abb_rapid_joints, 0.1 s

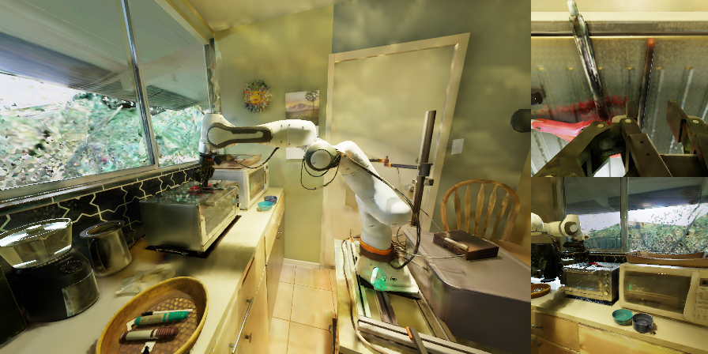R joints 17 34 -11 -55 6 106 1, 779 141 523, 28 4 -96, -12 99 0, 34. Camera 197 759 733, 36 -91 -22, -93 -36 -3
MoveAbsJ [16.7,33.7,-10.5,-54.7,5.5,106.1,0.6], vmax, fine, tool0;
g_MoveTo 34.5;

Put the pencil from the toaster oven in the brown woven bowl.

MoveAbsJ [17.2,33.8,-10.5,-58.3,5.1,111.1,0.6], vmax, fine, tool0;
g_MoveTo 34.1;
